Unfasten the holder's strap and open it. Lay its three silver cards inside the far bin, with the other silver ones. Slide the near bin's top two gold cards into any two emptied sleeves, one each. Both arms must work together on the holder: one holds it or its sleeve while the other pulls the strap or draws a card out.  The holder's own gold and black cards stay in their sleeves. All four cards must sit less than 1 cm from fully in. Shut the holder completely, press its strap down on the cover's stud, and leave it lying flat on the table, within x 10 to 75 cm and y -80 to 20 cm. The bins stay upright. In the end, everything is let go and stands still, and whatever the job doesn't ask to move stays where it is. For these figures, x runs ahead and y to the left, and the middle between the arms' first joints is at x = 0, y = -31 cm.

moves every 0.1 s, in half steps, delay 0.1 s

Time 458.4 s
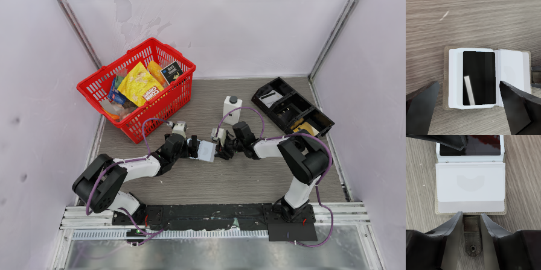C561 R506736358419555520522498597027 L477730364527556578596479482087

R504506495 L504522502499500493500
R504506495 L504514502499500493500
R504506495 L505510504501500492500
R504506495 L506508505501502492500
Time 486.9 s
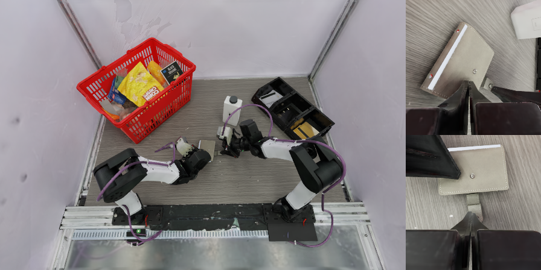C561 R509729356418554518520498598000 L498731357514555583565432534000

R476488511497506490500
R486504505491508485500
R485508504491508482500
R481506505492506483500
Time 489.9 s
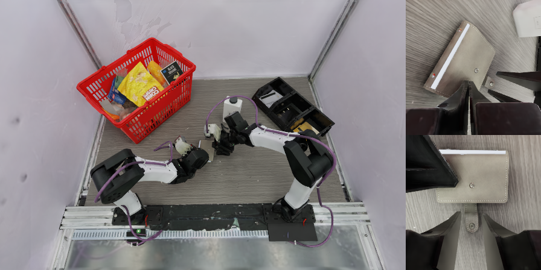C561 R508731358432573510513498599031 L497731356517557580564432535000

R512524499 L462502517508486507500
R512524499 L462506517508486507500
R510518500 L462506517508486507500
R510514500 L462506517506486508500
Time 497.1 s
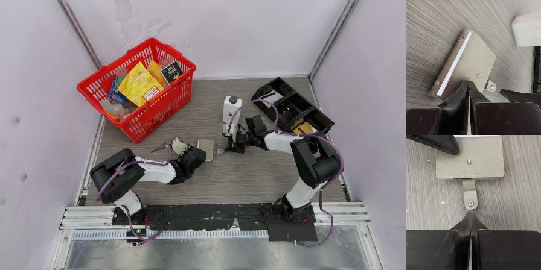C561 R518731359417554510512499599000 L494731358513554583562430536000

R500516497500492510500 L492504499
R496518498498492507500 L492504499
R496528495496494505500 L492504499
R499534493495494504500 L492504499
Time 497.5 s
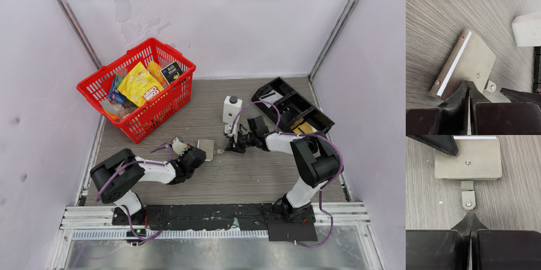C561 R518732360415551511511497599000 L494731358513554583562430536000

R499530493495494504500 L492504499
R499522493495494504500 L492504499
R499514496495494504500 L492504499
R499512493495494504500 L492504499
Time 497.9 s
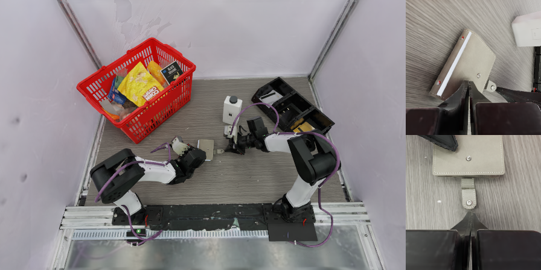C561 R518734359415551511511497599000 L494731358513554583562430536000

R499514493495494504500 L492504499
R499514493495496504500 L492504499
R501512494495496504500 L492504499
R499506496 L492504499
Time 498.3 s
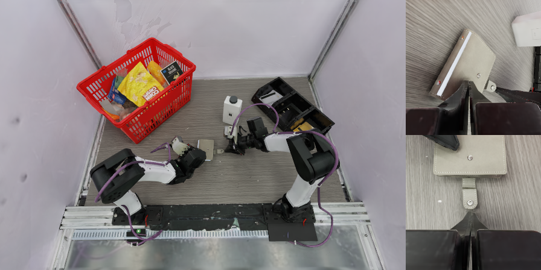C561 R518735359414551509509498600000 L494731358513554583562430536000

L492504499
L492504499
L492504499
L492504499
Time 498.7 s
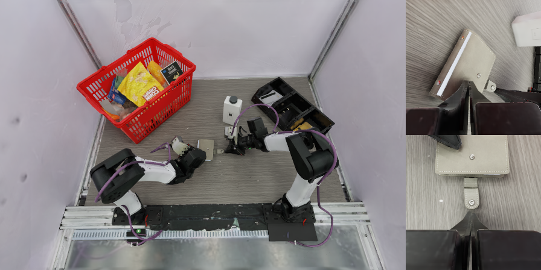C561 R518735359413549507508499600000 L494731358513554583562430536000

L492504499
R500506500 L492504499
R498510501 L492504499
R497508500 L492504499
R499506498 L492504499
R492502499 L492504499
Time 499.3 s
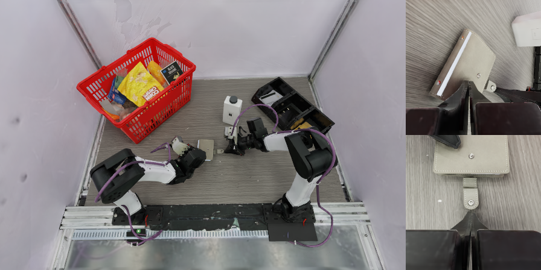C561 R518736359413549507508499600000 L494731358513554583562430536000

R484502499 L492504499
R482500499 L492504499
R480496500 L492504499
R483494501 L492504499
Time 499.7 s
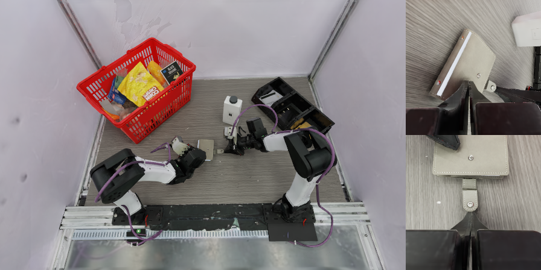C561 R517736359413549507508499600000 L494731358513554583562430536000

R481488502 L492504499
R477482503 L492504499
R477482503 L492504499
R480482503 L493504498
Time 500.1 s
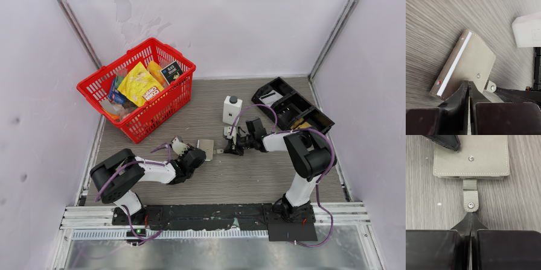C561 R516736359413549508509500600000 L494731359512554583562430536000

R480482503 L496504498
R482482503 L498506497
R482482503 L498504497
R482484503 L498504497
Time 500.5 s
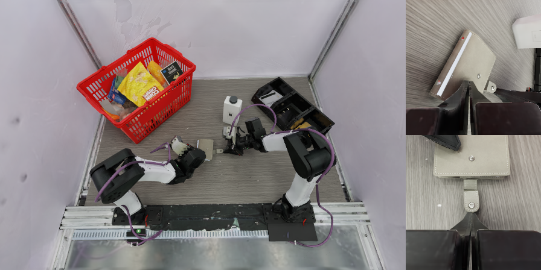C561 R516736359414550508509500600000 L493731359511554584562430536000

R484484502 L498504497
R487484503 L501504494
R491486502 L505506494
R493486501 L507506492
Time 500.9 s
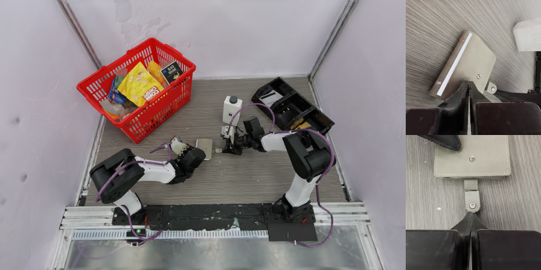C561 R515736359415551508510500600000 L492731359509553584562431537000

R493488501 L507506492
R493488501 L507506492
R494490502 L507504492
R496492501 L508506491
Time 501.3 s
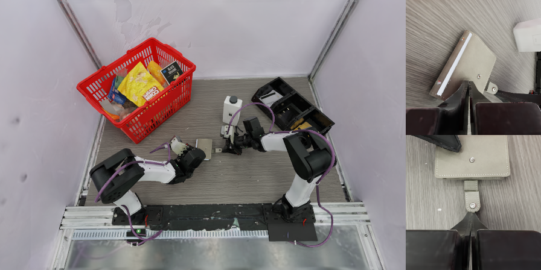C561 R515735359414551509510500599000 L492731359509553584563431537000

R496494501 L508506491496504498500
R497498500 L511506491496506498500
L511506491496506498500
L511506491496506498500
L511504491496506498500
R502500499501498502522 L511506491496506498500
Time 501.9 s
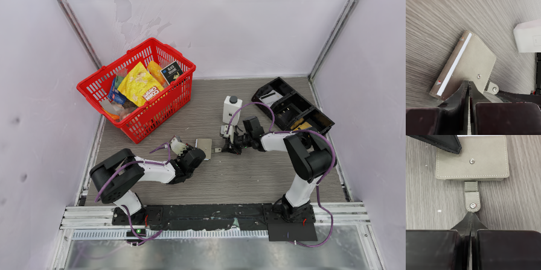C561 R514734360414551509510499600000 L492731360509553584563431537000

R506498498501498502522 L511506491496506498500
R504504502500498487525 L511506491496506498500
R503512510501500472510 L514506489495508496500
R500516513501500462510 L514506489495508496500
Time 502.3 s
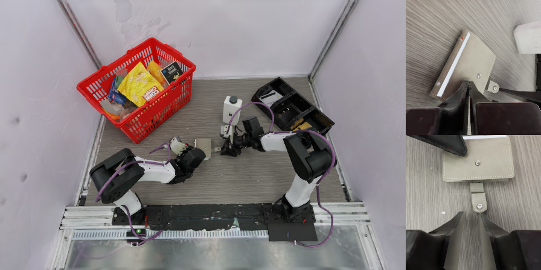C561 R513733359414550506507501600027 L491731360507553585563432537000

R503526510501500456500 L516506488495508496500
R518542501497504457500 L516506488495508496500
R536560500490510452500 L516506488495508496500
R541568501489512450500 L516504488495508496500
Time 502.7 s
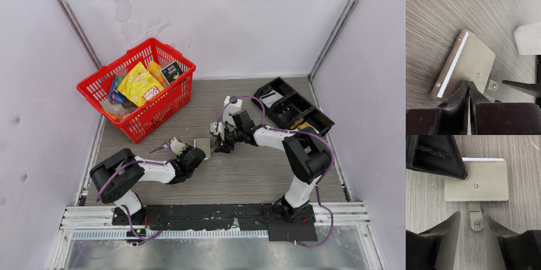C561 R506728360417556503501495600033 L491731360507553585563432537000

R540566502490512452500 L516504488495508496500
R541558501494510459500 L516504488495508496500
R548554503494512466500 L514504489495508496500
R552552505495512471500 L514504489495508496500
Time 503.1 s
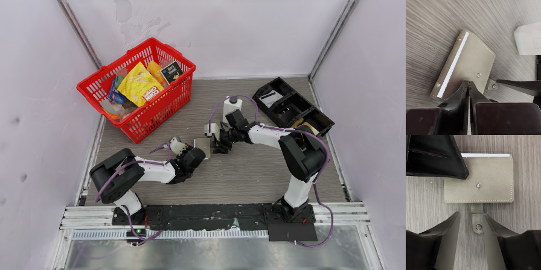C561 R505731359424565502500498600033 L491731360507553585563432537000

R549548508495512474500 L514504489495508496500
R546546507496510475500 L514504489495508496500
R541540507497508477500 L514504489495508496500
R532526508501508484500 L517504489495508496500
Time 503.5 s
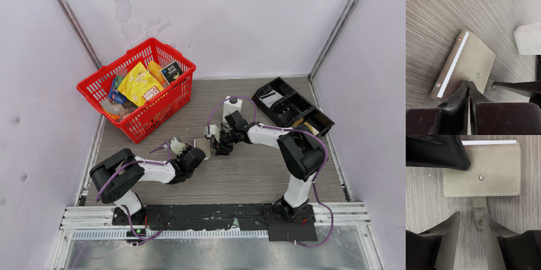C561 R507734359427568501501499600033 L491731360507553585563432537000

R528524506499508486500 L514504489495508496500
R526524505499508488500 L514504489495508496500
R526524505499508488500 L514504489495508496500
R512502503501504494500 L514504489495508496500
R500480503503500500500 L514504489495508496500
R505454514500498513500 L514504489495508496500
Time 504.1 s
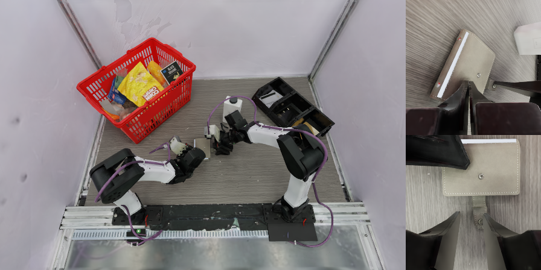C561 R507734359428569501501499600033 L491731360507553585563432537000

R512428526500494526500 L514504489495508496500
R511434524500492530500 L514504489495508496500
R495442514501488534500 L514504489495508496500
R478454494503484533500 L514504489495508496500
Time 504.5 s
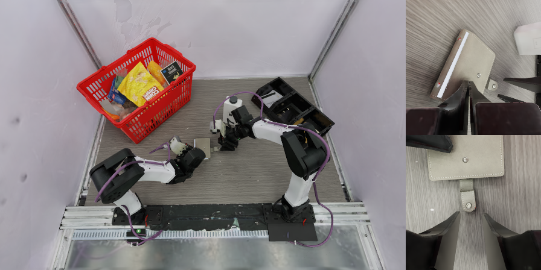C561 R514732364428569504505500600033 L491731360507553585563432537000

R472462486503482533500 L514504489495508496500
R473470485502482532500 L514504489495508496500
R477474487502486529500 L514504489495508496500
R476474488504488525500 L514504489495508496500
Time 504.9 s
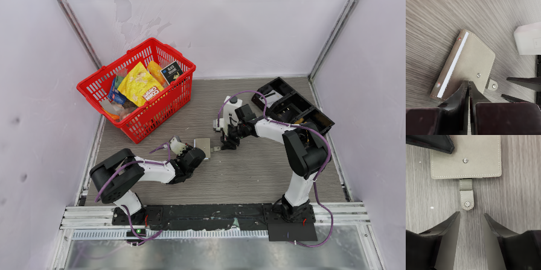C561 R514731364423564501502501600033 L491731360507553585563432537000

R475476487503488523500 L515504491495508496500
R473474488503490520500 L514504489495508496500
R473474488503490520500 L514504489495508496500
R474474490503490520500 L514504489495508496500
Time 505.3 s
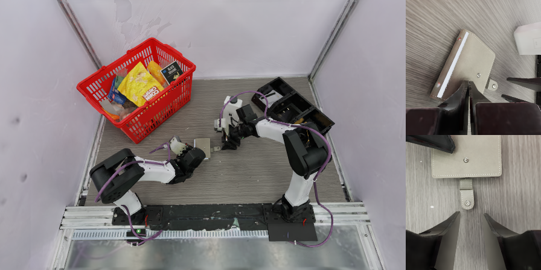C561 R514731364422563501501500600033 L491731360507553585563432537000

R477474490502490519500 L514504489495508496500
R479474493502492516500 L514504489495508496500
R484478495501494512500 L514504489495508496500
R489484496502496506500 L514504489495508496500
